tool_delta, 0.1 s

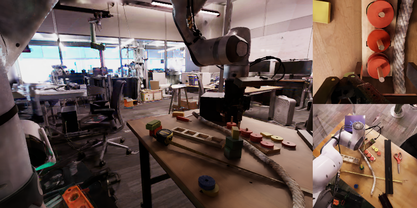R 307 211 611, 0 100 0, -97 0 -23, 63. Camera 265, -1 22 98, 100 3 0

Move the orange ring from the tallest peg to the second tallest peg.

R494491517500500501494
